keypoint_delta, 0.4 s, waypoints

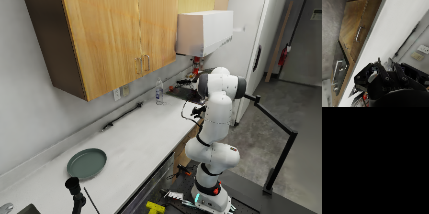R 262 806 1219, -57 68 46, -78 -62 -3, 34. Camera 1145, 0 51 86, 100 0 0

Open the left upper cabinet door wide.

R418347456526500519503516485
